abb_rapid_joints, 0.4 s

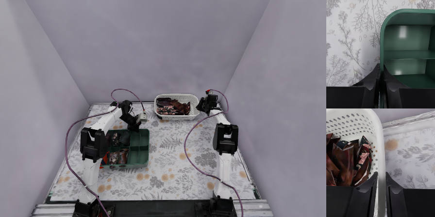R joints -7 143 117 -7 -14 15, 657 -333 70, 84 14 -53, -6 -94 -34, 11. L joints -14 137 123 -72 37 72, 443 122 70, -7 -60 -80, -99 -2 11, 2. Camera -59 -36 854, 67 -2 -74, -2 -100 0
T_ROB_R: MoveAbsJ [-6.6,142.7,116.6,-7.1,-13.8,15.2], vmax, fine, tool0;
T_ROB_R: g_MoveTo 10.6;
T_ROB_L: MoveAbsJ [-13.8,136.7,123.1,-71.8,36.6,72.0], vmax, fine, tool0;
T_ROB_L: g_MoveTo 2.4;

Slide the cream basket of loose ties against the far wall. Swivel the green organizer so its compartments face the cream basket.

T_ROB_R: g_MoveTo 3.5;
T_ROB_L: MoveAbsJ [-14.1,136.8,123.1,-72.1,37.8,71.6], vmax, fine, tool0;
T_ROB_L: g_MoveTo 0.0;
